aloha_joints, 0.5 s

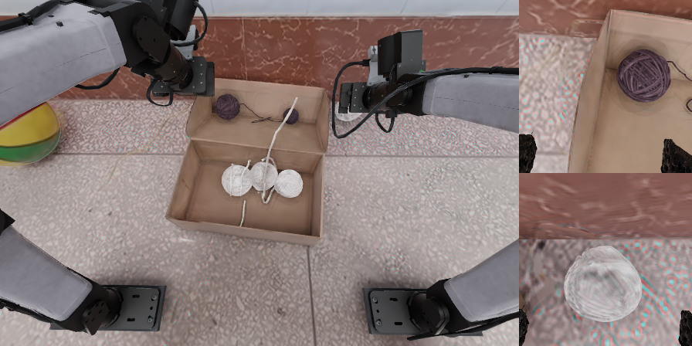R joints 10 108 69 -12 7 8, 476 -245 112, 62 -2 -78, -2 -100 1, 93. L joints -23 108 92 -47 -11 -20, 439 162 191, 48 0 -88, -1 -100 0, 76. Camera 50 5 588, 42 1 -91, 1 -100 -1
[-0.394, 1.881, 1.611, -0.826, -0.191, -0.350, 0.81, 0.182, 1.893, 1.200, -0.207, 0.118, 0.147, 0.99]

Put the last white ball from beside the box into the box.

[-0.394, 1.881, 1.611, -0.826, -0.191, -0.350, 0.82, 0.153, 2.094, 1.212, -0.014, 0.090, 0.115, 1.00]
